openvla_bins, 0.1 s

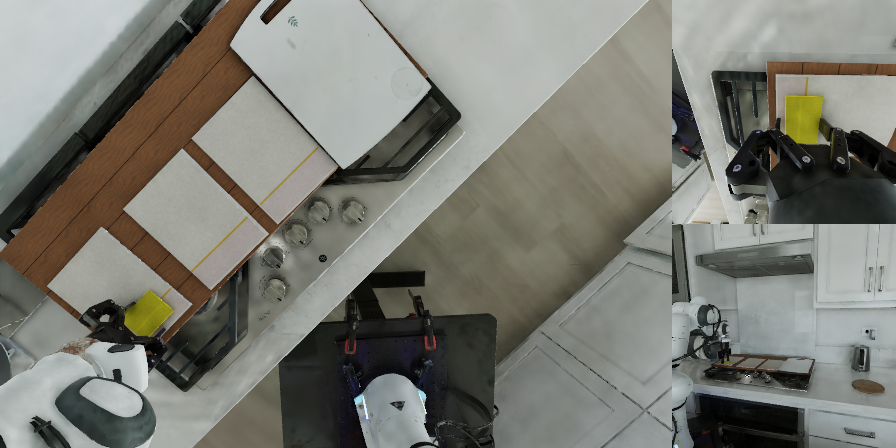R -356 179 709, -2 -12 99, -72 -69 -10, 67. Camera 759, 4 16 -99

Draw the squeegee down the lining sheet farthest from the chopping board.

128 128 128 128 128 128 197
